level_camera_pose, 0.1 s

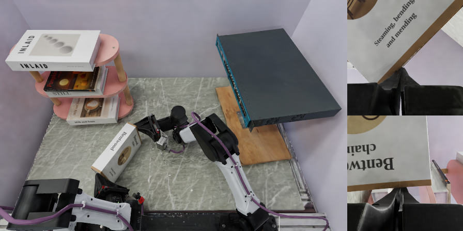R -166 725 441, -92 -4 -39, 1 -100 7, 0. L -269 727 234, -37 33 87, -55 67 -50, 0. Camera 844, -1 82 57, 100 1 0
R458681360408496461501400507000 L433682309463533587445567450000

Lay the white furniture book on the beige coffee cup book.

R461681365407495464505400502000 L429682305458536584446564446000
